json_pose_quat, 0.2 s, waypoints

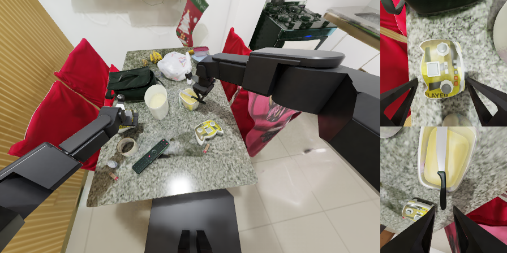R 675 -32 122, 0 0 -100, 81 -59 0, 36. L 565 371 54, 41 23 -88, 9 -97 -21, 99. Base. Camera 218 24 581, 52 1 -86, 2 -100 0
{"right": {"position": [0.675, -0.032, 0.122], "rotation": [0.000, -0.892, -0.453, 0.001], "gripper": 0.036}, "left": {"position": [0.565, 0.371, 0.054], "rotation": [0.114, -0.970, -0.021, -0.216], "gripper": 0.099}, "base": [0.000, 0.000, 0.000]}

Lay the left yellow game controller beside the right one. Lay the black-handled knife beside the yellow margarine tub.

{"right": {"position": [0.669, -0.028, 0.112], "rotation": [0.004, -0.888, -0.459, 0.004]}, "left": {"position": [0.565, 0.371, 0.053], "rotation": [0.112, -0.970, -0.021, -0.215], "gripper": 0.100}, "base": [0.000, 0.000, -0.001]}
